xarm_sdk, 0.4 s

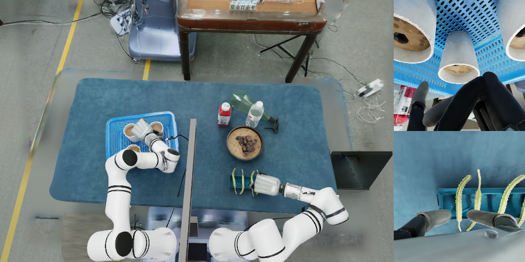R 261 -302 71, 25 2 -97, 3 100 3, 22, tips -5 99 116, -19 115 146, -21 81 87, -36 80 73, -52 81 66. L 514 209 124, 51 -36 -79, 58 81 0, 93, tips 6 67 143, 14 152 147, 23 71 93, 31 80 72, 46 87 62. Camera 16 -29 1314, 38 2 -93, 1 -100 -2
right.set_servo_cartesian([260.8, -302.1, 70.7, 178.0, 14.7, 177.9])
right.set_gripper_position(199)
right.move_thumb(-5.0, 99.3, 115.7)
right.move_index(-18.8, 114.8, 146.1)
right.move_middle(-20.7, 80.5, 86.9)
right.move_ring(-36.1, 80.0, 72.8)
right.move_little(-52.3, 80.6, 66.2)
left.set_servo_cartesian([514.5, 208.9, 124.3, 179.6, 38.2, 144.3])
left.set_gripper_position(833)
left.move_thumb(5.5, 67.3, 143.0)
left.move_index(14.5, 151.7, 147.0)
left.move_middle(22.9, 70.6, 92.6)
left.move_ring(30.7, 80.4, 72.1)
left.move_little(46.3, 87.4, 62.0)

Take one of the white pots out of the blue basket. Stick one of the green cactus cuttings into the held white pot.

right.set_servo_cartesian([263.8, -264.1, 69.2, 176.6, 18.6, 177.7])
right.set_gripper_position(168)
left.set_servo_cartesian([514.4, 208.8, 124.8, 179.8, 38.2, 144.5])
left.set_gripper_position(804)
left.move_index(14.5, 151.8, 147.0)
